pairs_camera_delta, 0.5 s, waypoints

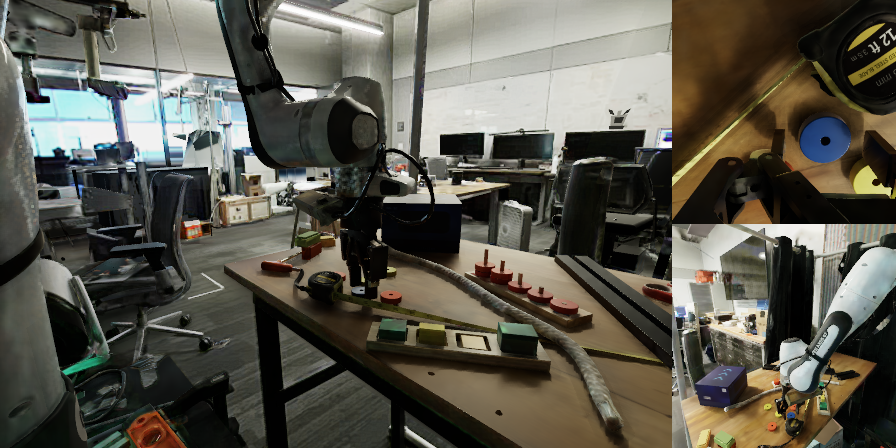R 47 115 625, 3 98 21, -37 -19 91, 55. Camera 259, -2 -98 -21

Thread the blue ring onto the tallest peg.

position x=-1 y=+0 z=+0 rotation rx=+0.0 ry=+0.1 rz=+0.5 grip=-52
